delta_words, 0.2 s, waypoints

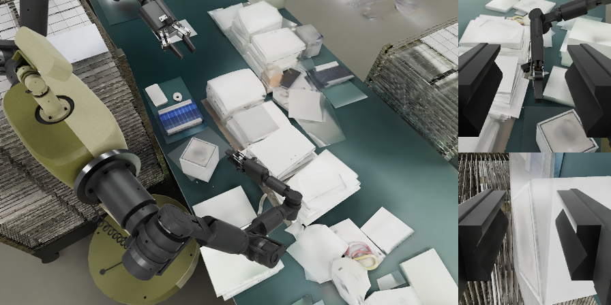R 3 1088 654, -68 28 68, 20 96 -19, 29. L -152 697 843, 62 43 -66, -73 -1 -69, 40. Camera 1235, 0 85 52, 100 0 0

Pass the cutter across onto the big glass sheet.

R right 6 up 18 near 7 tipaway 0 open 12 L open 3
